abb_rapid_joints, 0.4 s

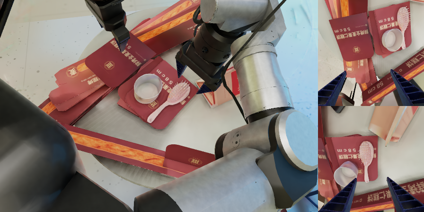R joints -68 -37 43 -75 -75 94 -40, 415 -108 142, -5 18 -98, -12 -98 -18, 65. L joints -90 55 -68 -103 91 89 39, 369 109 231, 6 -1 -100, -34 -94 -1, 95. Camera 70 -250 765, 35 25 -90, 57 -82 0
T_ROB_R: MoveAbsJ [-67.6,-37.1,43.5,-74.5,-75.1,94.1,-39.6], vmax, fine, tool0;
T_ROB_R: g_MoveTo 65.5;
T_ROB_L: MoveAbsJ [-89.8,54.8,-68.4,-103.0,90.8,88.7,38.6], vmax, fine, tool0;
T_ROB_L: g_MoveTo 95.3;

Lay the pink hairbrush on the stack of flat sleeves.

T_ROB_R: MoveAbsJ [-67.6,-40.3,41.6,-79.4,-77.0,96.8,-37.8], vmax, fine, tool0;
T_ROB_L: g_MoveTo 95.6;
